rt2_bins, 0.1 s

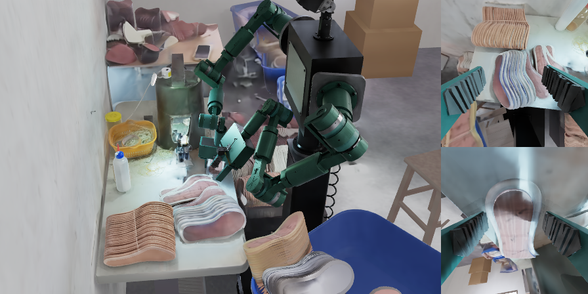R 292 -190 31, 5 -37 -93, 97 -21 14, 73. L 314 111 233, 59 7 -81, 12 -99 0, 74. Camera 461 1560 1330, -9 -82 -56, -99 11 0

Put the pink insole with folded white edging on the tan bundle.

0 128 128 133 128 128 128 23 132 127 125 125 128 128 46
